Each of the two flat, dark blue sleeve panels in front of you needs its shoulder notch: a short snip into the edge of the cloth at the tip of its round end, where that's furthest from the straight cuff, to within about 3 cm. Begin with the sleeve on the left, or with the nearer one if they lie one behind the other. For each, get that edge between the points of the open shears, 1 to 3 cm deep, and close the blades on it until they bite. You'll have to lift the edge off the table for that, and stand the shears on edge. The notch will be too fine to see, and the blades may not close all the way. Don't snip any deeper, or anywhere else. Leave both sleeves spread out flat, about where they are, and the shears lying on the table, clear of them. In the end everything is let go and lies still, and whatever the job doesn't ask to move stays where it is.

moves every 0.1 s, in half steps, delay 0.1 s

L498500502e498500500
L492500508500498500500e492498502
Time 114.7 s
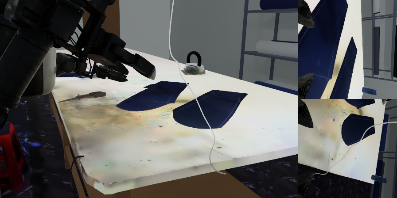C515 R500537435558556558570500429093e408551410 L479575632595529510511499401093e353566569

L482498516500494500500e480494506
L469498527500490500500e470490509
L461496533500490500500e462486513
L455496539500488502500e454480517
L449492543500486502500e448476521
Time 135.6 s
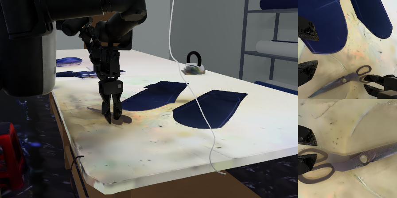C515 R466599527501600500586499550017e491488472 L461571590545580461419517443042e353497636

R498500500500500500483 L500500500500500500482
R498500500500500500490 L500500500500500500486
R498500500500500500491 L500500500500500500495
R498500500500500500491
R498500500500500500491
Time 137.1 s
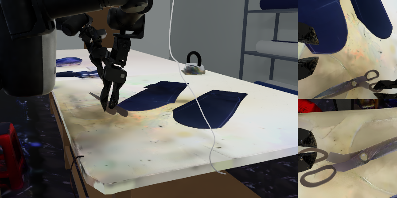C515 R459585523469595496591531527010e491482464 L461571590545580461419517443026e353497636

R486456488491532534492
R486450492493532534492
R484450494493532534492
R482452494491532536492
R482456496491532536492e499492476
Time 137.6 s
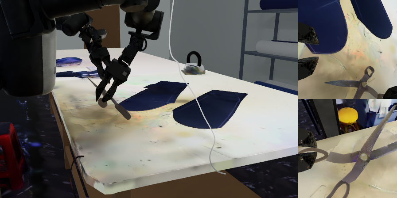C515 R454574520442582501582558501010e492482457 L461571590545580461419517443026e353497636

R482460496491532536492e499492476
R486462494491532534492
R486464496491532534492
R484464498491532536492
R484468500491532536492
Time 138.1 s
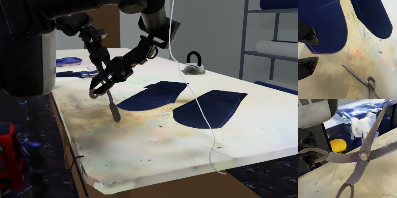C515 R447563519419557516552581474010e491484450 L461571590545580461419517443026e354497636

R484472500491532536492e497504472
R486478500491532536492e497508474 L506512494
R488484500491532536492 L512522488
R490502506491534536492 L518540478
R490518506491532538492 L523550472
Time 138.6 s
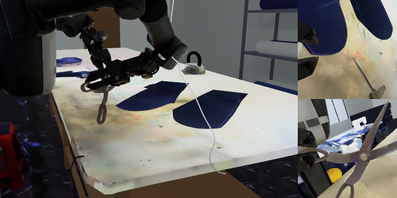C515 R443559520413531538513590457010e491490444 L464574589546580461420518443026e358497637

R492536506491530536492 L523556468
R492548508491528534492 L525558469
R494552506493520524492 L521552474
R498550506496512514492 L516544478
R502536510500506506492 L512532482
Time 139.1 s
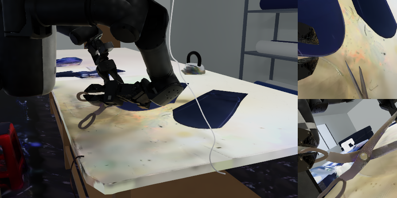C515 R441568521416513553484586453010e490502442 L470585583546580461420518443026e370497638

R504524510 L508524486
R504508508e504502518 L502514492
R504500504e504494512 L498506496
L498502496
L498502496
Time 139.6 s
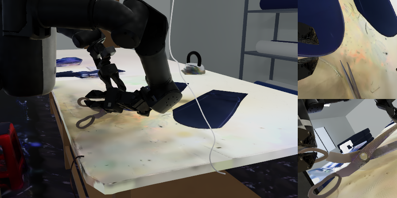C515 R442573523417512555481586453010e490505445 L472589581545580461420518443026e374498639

hold
L498502496
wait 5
R500500502498500502492 L500510500
L498520502
R500500502496498502492 L498528504
R500500502494498504492 L500530504
R502502502494500504492 L500526502
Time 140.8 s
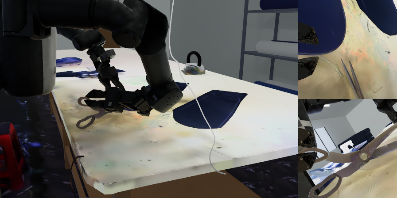C515 R442573523417511554480585451010e491505446 L471593581545580461419517443026e375499638

R502504500494500502492 L500520502
L500514502
R500500500496498502492 L502510504
L502504504
L502502504
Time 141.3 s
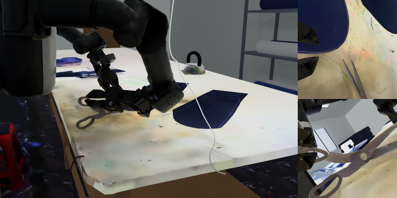C515 R442573523416512553479583448010e491505448 L471597581544580461419517443026e377500638

hold
hold
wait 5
L500500500502500500483
L500502500500500500483
L500484496500500500488
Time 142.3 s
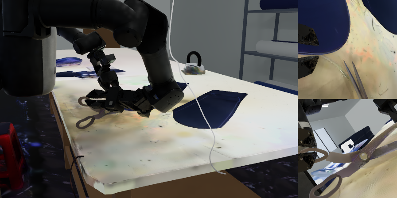C515 R442573523416512553479583448010e491505449 L471597581545580461420518443016e377500638

L498470500
L502448498
L504440500
R506500510 L506446500
R512500518 L506456500
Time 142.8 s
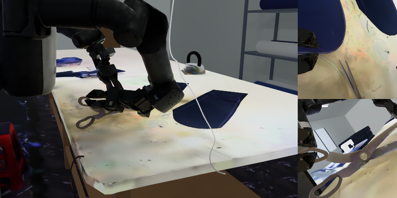C515 R442573523416512552479582447010e491505450 L471588581544581461419517443010e374497639

R519500530 L504476500
R523500536 L502488500
R521500534e501496542
R517500526e501492538
R512502514
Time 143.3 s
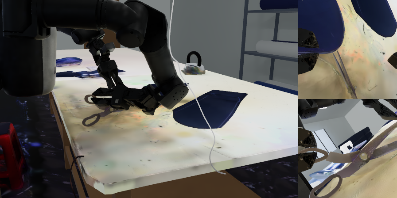C515 R447573531416511553478583448010e491506458 L471585581545581461419517443010e373496639

R508502510
R504500504
hold
hold
hold
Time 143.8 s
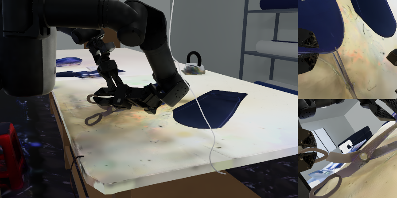C515 R448573532416512553479583448010e491506461 L471585581545581461420518443010e373496639

R502508500506500496492 L500504500
R502514500510500494492 L500506500
R502522498514500492492 L500508500
R500526496516498488492 L502510502
R498530494516498488492 L500512502
R496530494516498490492 L500512500
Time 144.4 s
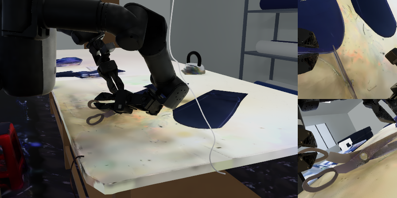C515 R449579531416514553488590458010e491509458 L471585581545581461420518443010e373497639

R496528494510500496492 L500508500
R496528494 L500504500
R496530488496500496491
R496532484494498494491
R498528484494496494491
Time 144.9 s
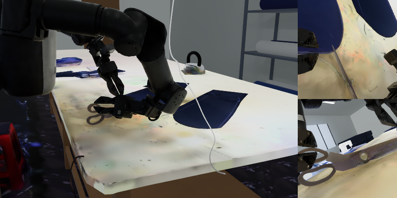C515 R448581531417511554487592463010e490512457 L471586581545581461420517443010e373497639

R498526484494496494492
R498526484494498494492
R498526484494498494492
R498524484496498496492
R498524484496496496492
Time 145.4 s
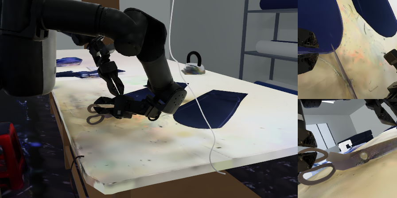C515 R448581531417511554488592462010e490512457 L471586581545581461420518443009e373497639

R498524484496496494492
R498524484494498494492
R498524484494498494492
R498524484496498496492
R498524484496496496492
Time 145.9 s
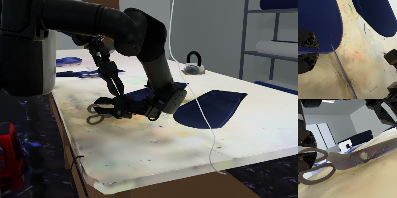C515 R448582531417511554488592462010e490512456 L471586581545581461420518443009e373497639

R498524484496496496492
R498524484494496494492
R498524484494498494492
R498524484494498494492
R498524484496498496492
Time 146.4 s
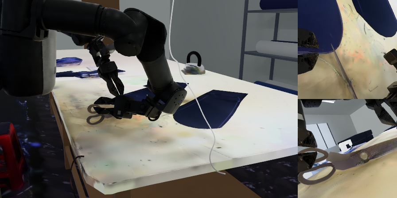C515 R448582531417511554488592462010e490512457 L471586581545581461420518443009e373497639

R498524484496498496492
R498524484496496496492
R498524484494496494492
R498524486494498494492
R498522484494498494492
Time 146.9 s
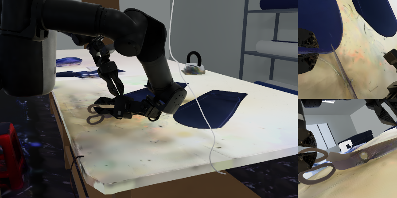C515 R448582531417511554488592462010e490512457 L471586581545581461420518443009e373497639

R498522484496498496492
R498522484496496496492
R498522484496498496492
R498524486496498496492
R498524486494498496492
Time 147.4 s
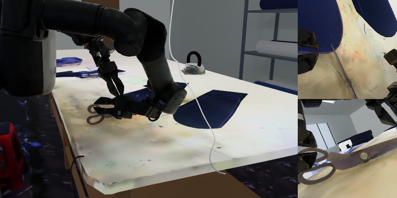C515 R448582531417511554487592462010e490512456 L471586581545581461420518443009e373497639

R498522486494496496492
R498522486496496494492
R498522484496498494492
R498522484496498494492
R498522486496498496492
R498522486494496496492
